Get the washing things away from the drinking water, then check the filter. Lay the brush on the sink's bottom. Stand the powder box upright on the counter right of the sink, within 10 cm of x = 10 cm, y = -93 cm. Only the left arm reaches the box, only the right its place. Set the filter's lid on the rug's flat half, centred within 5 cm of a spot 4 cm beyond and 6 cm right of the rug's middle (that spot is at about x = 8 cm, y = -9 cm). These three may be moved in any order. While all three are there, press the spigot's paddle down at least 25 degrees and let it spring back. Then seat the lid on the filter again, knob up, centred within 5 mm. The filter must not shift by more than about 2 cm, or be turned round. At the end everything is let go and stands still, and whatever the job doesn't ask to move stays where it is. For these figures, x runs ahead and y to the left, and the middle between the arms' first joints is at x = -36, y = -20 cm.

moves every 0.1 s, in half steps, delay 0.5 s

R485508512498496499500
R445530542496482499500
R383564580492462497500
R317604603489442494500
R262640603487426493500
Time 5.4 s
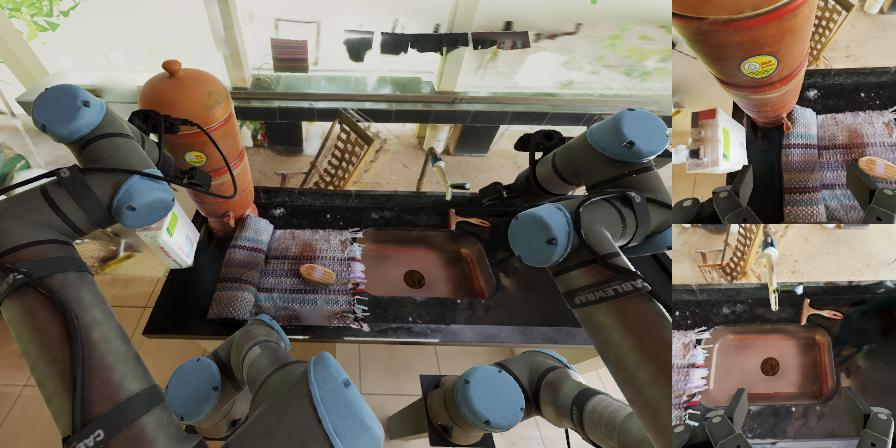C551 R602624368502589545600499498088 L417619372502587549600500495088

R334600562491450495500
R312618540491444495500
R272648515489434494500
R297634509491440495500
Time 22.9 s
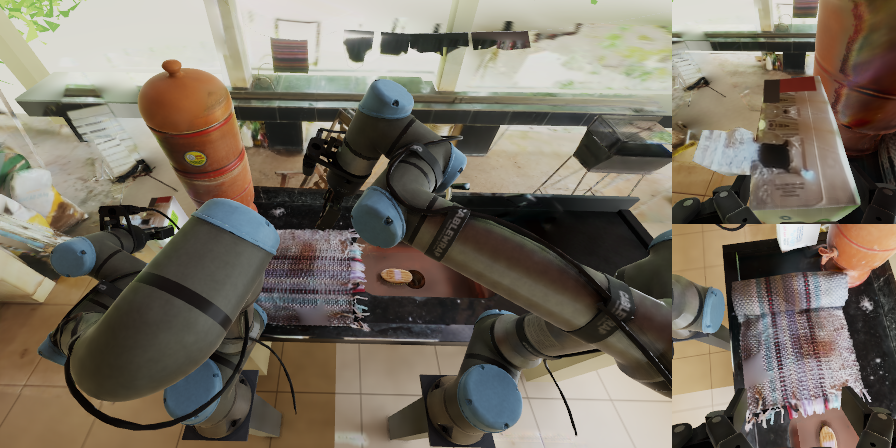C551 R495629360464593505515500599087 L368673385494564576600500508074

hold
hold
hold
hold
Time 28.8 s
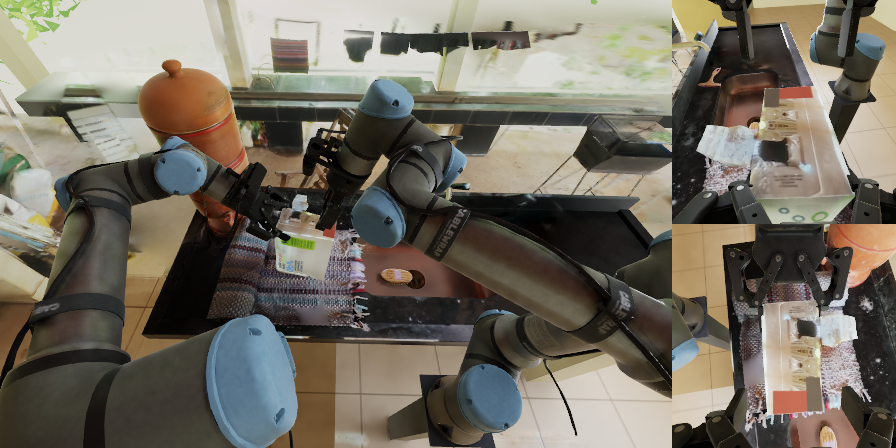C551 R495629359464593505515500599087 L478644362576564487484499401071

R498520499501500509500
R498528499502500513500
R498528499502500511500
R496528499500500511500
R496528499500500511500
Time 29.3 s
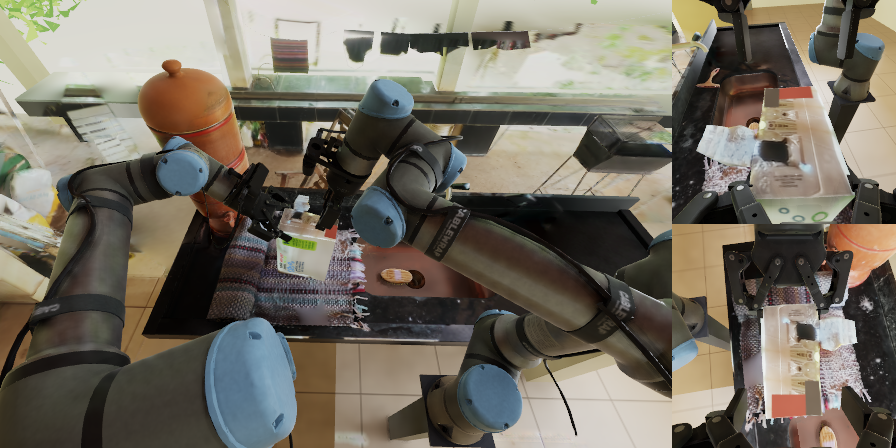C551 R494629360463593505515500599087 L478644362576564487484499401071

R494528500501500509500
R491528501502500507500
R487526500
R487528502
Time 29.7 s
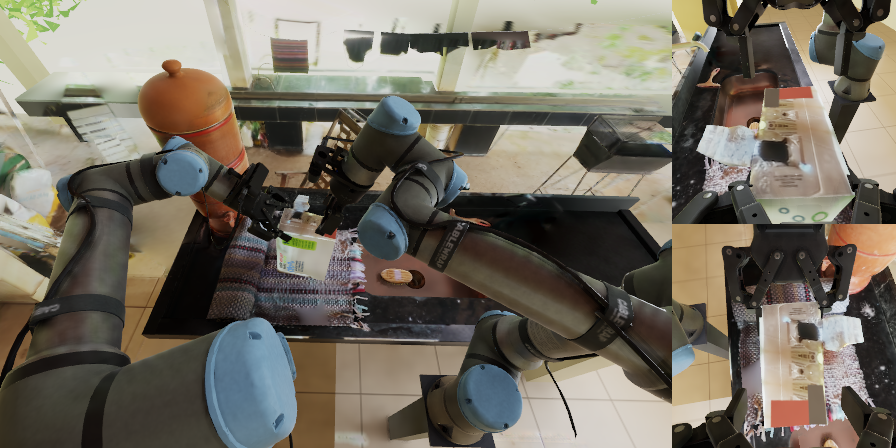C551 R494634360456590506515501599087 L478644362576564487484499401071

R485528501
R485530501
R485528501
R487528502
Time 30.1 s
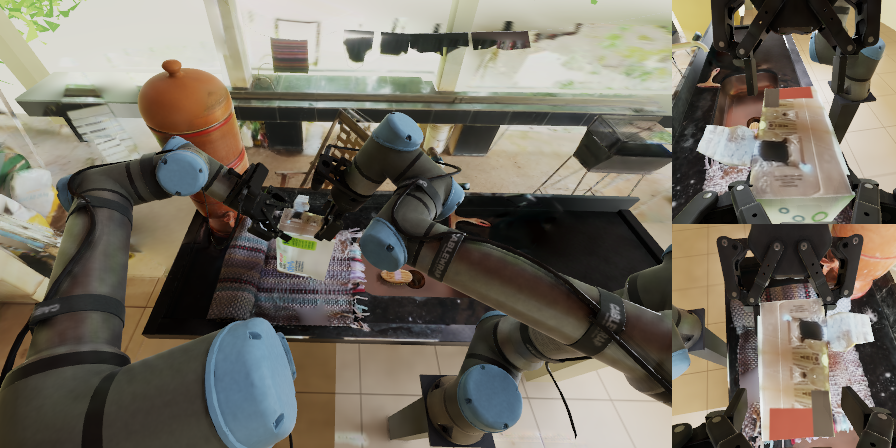C551 R493639360453588507515501599087 L478644362576564487484499401071

R487524502
R489522500
R494514500498500499460
R498506499498500499460
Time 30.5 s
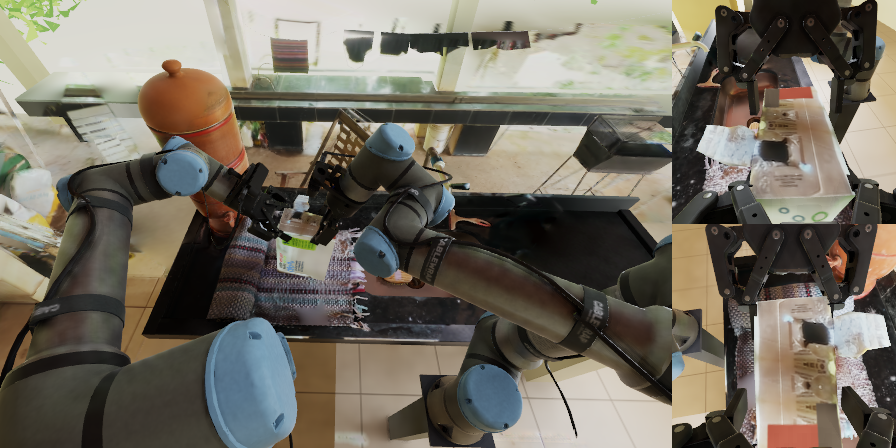C551 R490644360452588507515501599087 L478644362576564487484499401071

R498502499500500500460
R497500497500500500460
R496500499500500500460
R499498497500500500460
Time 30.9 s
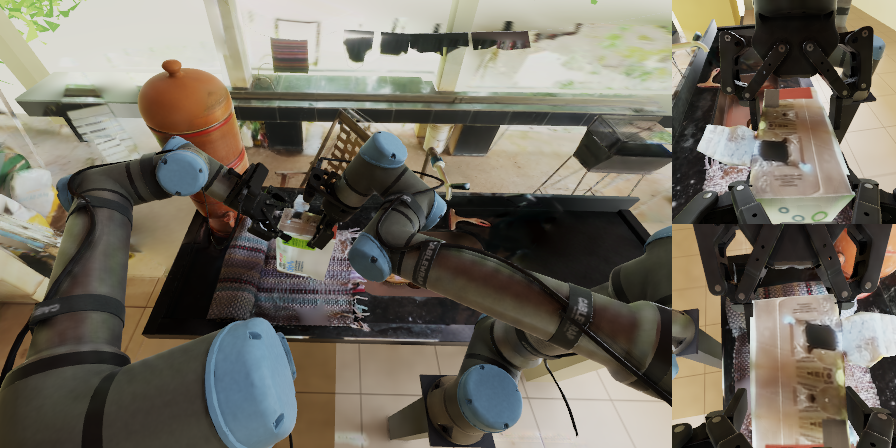C551 R488648360452588507515501599087 L478644362576564487484499401070

R499498497500500500460
hold
hold
hold
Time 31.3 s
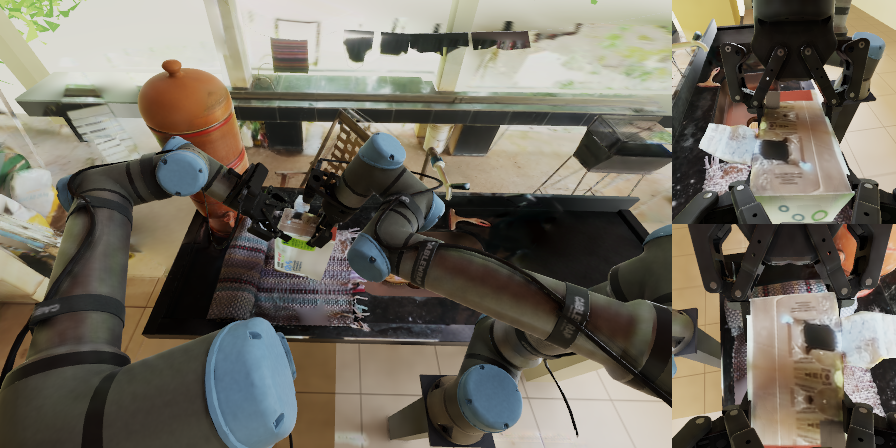C551 R488648361453588507516501599070 L478644362576564487484499401070

hold
L502498501500500500514
hold
L502498501500500500509
L500500500500500500506
L501500498500500500504
L500500500500500500508
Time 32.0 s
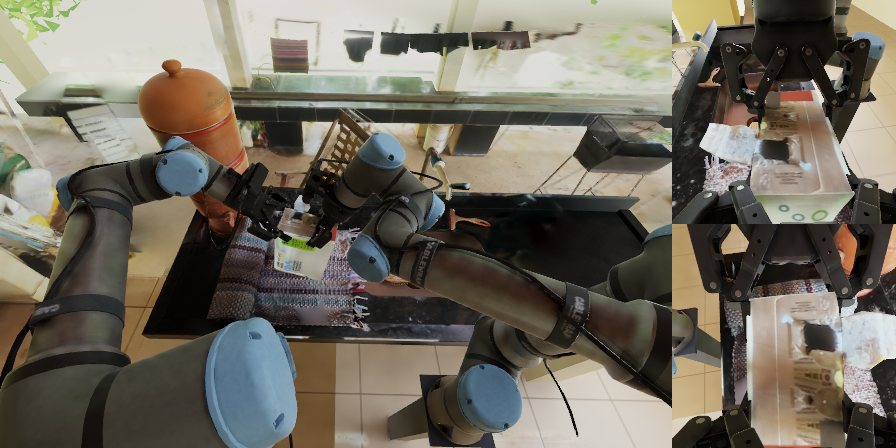C551 R488648361453588507516501599070 L478644362576564488484499401070

L491494501500500500508
L484488503
L476482502
L476480502
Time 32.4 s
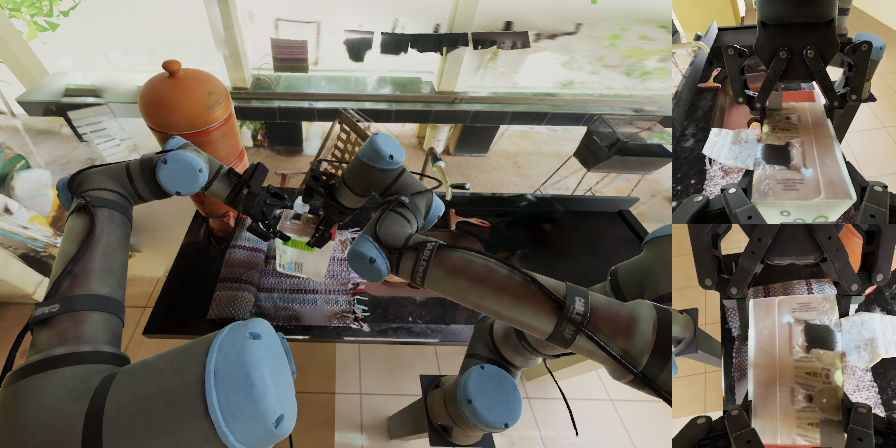C551 R488648360453588507516501599070 L478644362576564488484499401079

L476480502
L478480503
L487486502
L491484501
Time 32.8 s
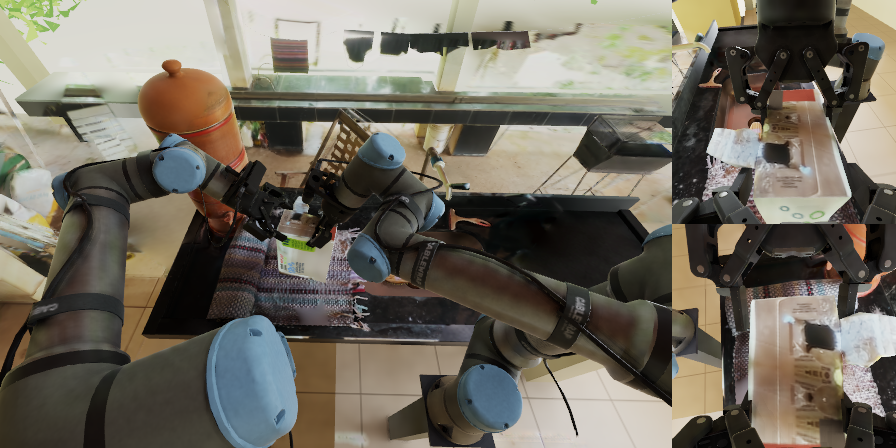C551 R488648360453588507516501599069 L477643362576564488484500401088

L493484502
L491482501
L494484500
R500498500 L496484499
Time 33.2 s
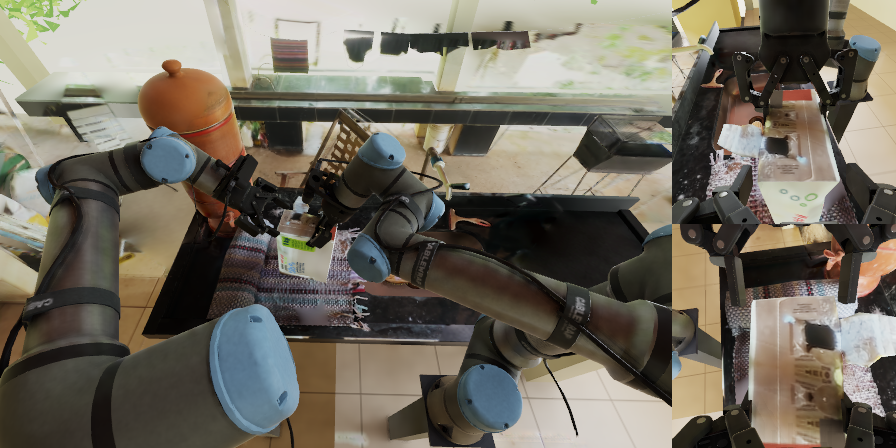C551 R488648360453588507516501599069 L473639363576564488484500401088

L498484499
L497486501
R500496500 L497486501
L496488499
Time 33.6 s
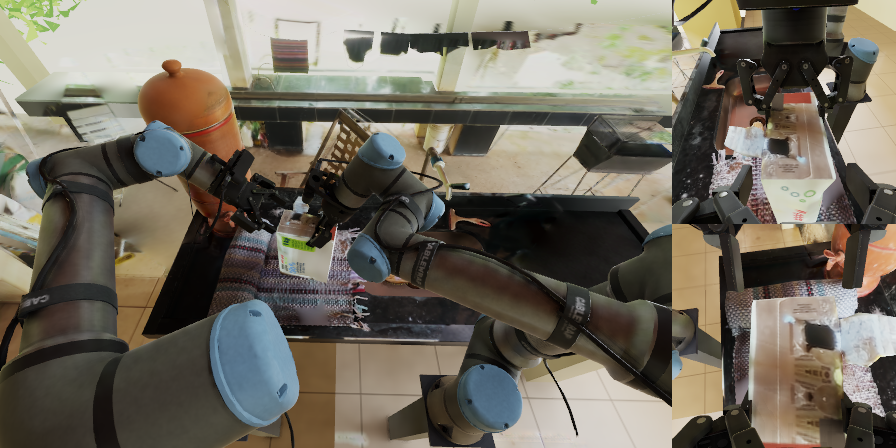C551 R488648360453588507516501599069 L471636363576564488484500401088

L496490499
L498492499
R500498500 L498490499
L498492499
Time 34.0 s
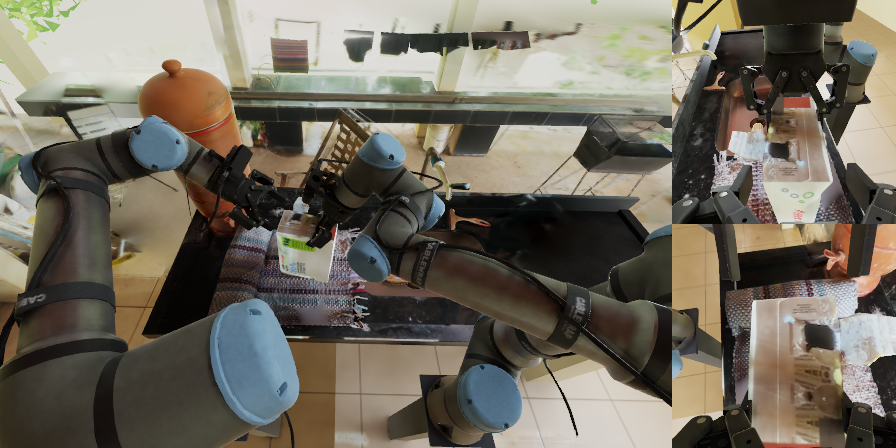C551 R488648360453588507516501599069 L471633363576564488484500401088

L498492499
L498494499
R500498500 L498494499
L498496499
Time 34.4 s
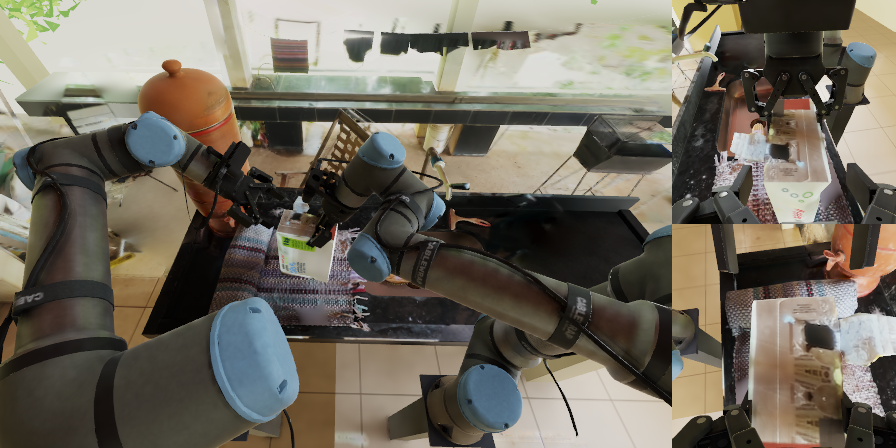C551 R488648360453588507516501599069 L471631363576564488484500401088

L498496499
L498494499
L498494499
L498494499
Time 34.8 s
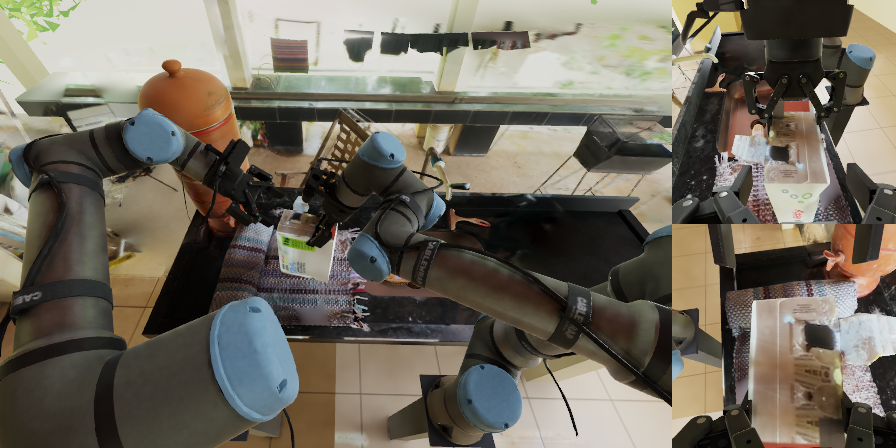C551 R488648360453588507516501599069 L471630363576564488484500401088

L498496499
R500498500 L498494499
L497494501
L498496499
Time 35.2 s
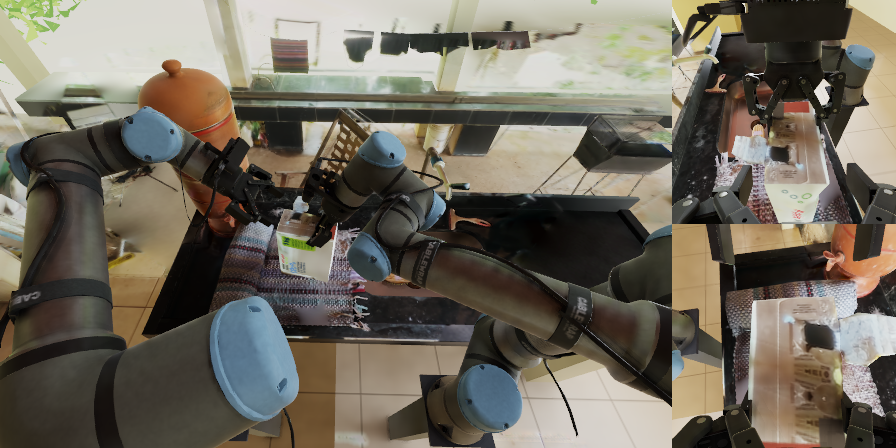C551 R488647360453588507516501599069 L471629363576564488484500401088

hold
hold
hold
hold
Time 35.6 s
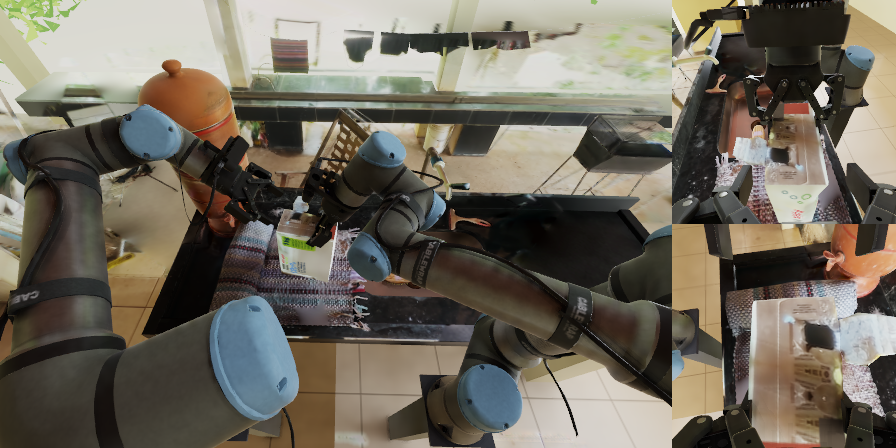C551 R488647360453588507516501599069 L471628363576564488484500401088

R506502506
R529504519501498498490
R564508540502498494490
R602512555501498492490
R634512566501498490490
R661514567500496489490
R682514562500496489490
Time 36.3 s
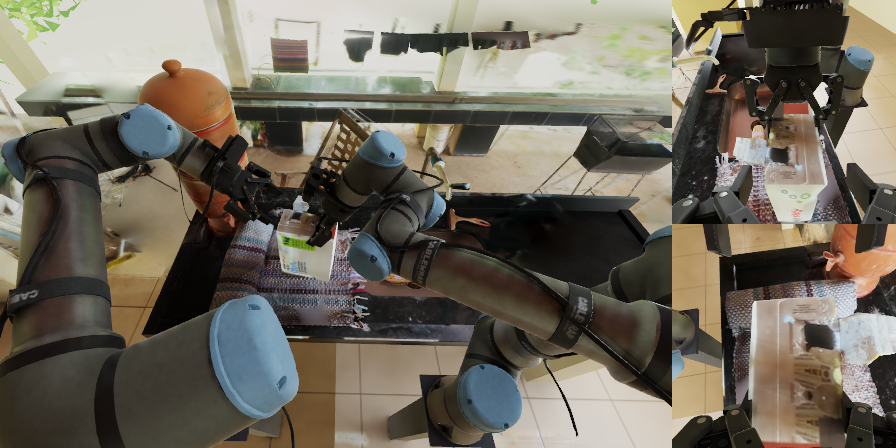C551 R489647361453588507516501599069 L470628363576564488484500401088

R695514548497496490490
R704512529496496494490
R708510512493494495490
R701506495494496500490
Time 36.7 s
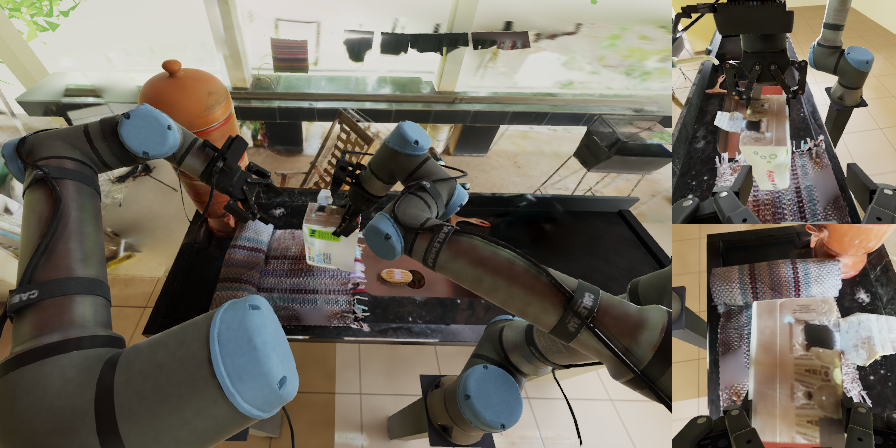C551 R508649371458590507514499599069 L470628363576564488484500401088

R690504478493496502490
R672502463496498505490
R651500456495498507490
R625498453497498508490
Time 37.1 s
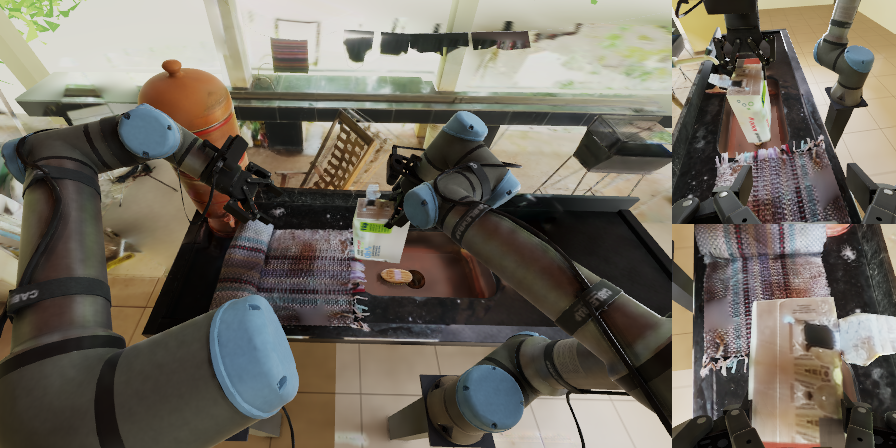C551 R544652379462593504511501599069 L470628363576564488484500401088

R601498455497498508490
R572498464
R542498477
R517500489
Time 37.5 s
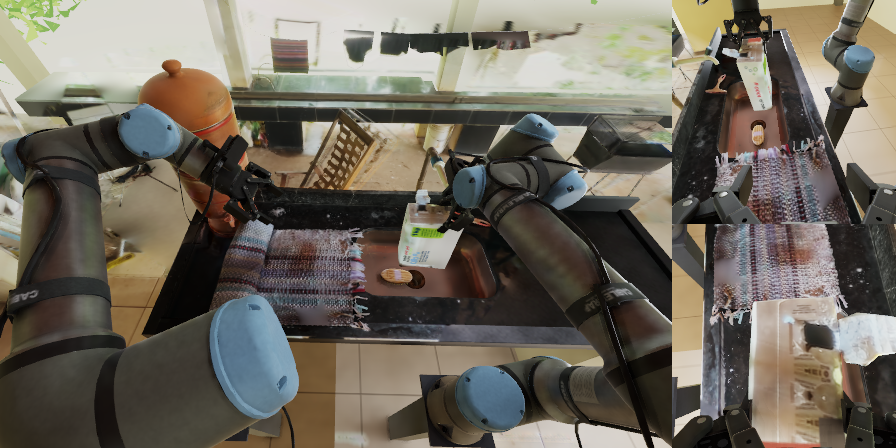C551 R578652375461592500509504599069 L470628363576564488484499401088

R503500497
hold
hold
hold
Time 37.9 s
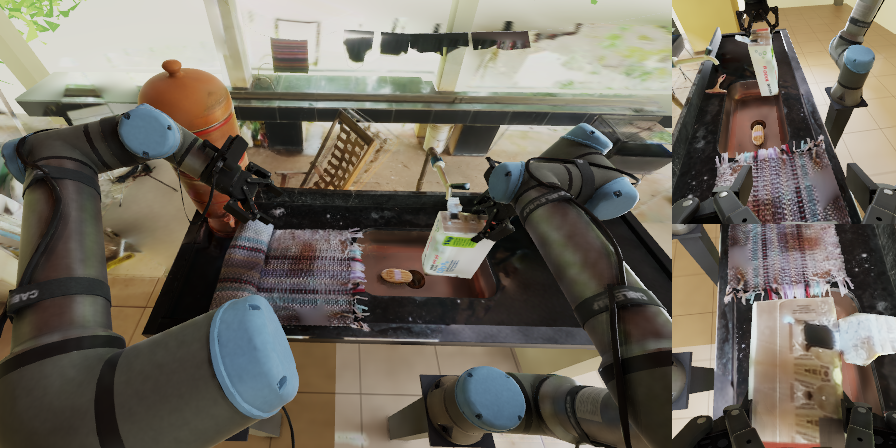C551 R596652367458591498508505600069 L470628363576564488484499401088

R512498508
R544496530
R593494562
R647500588501502498490
R697510597
R738528588
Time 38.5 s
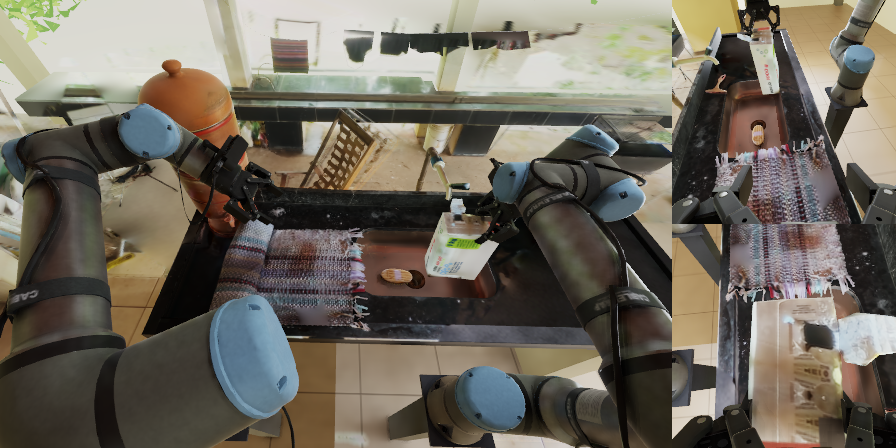C551 R596652366458591498508506600069 L470628363576564488484499401088

R767548567
R778566536
R767578505
R738580480499498502490
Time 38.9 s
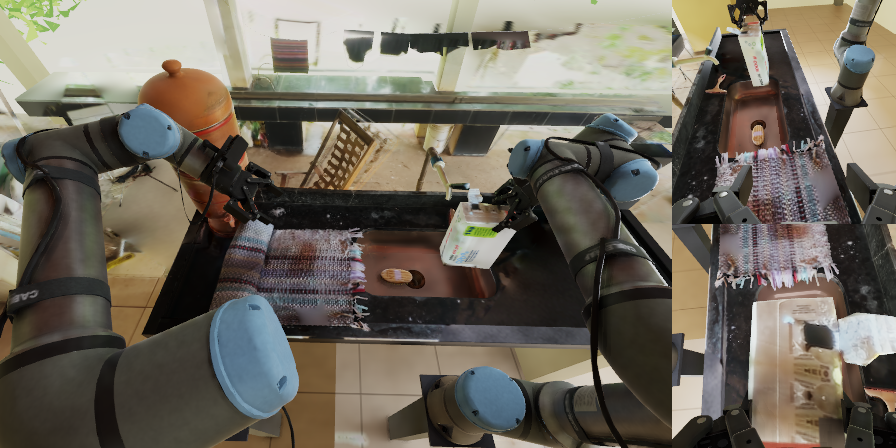C551 R620651380458591499509505599069 L470628363576564488484499401088

R683570467
R617548474
R551524486
R511508498
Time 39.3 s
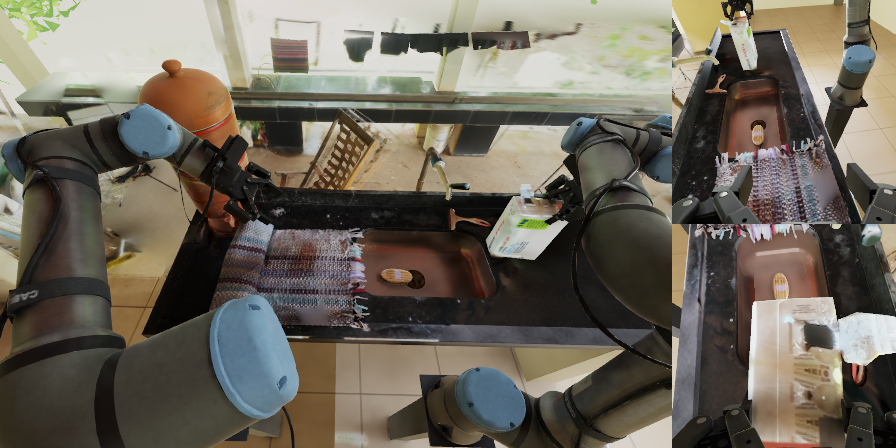C551 R663660389458591499509505599069 L470628363576564488484499401088

hold
hold
hold
R500512500499500504490
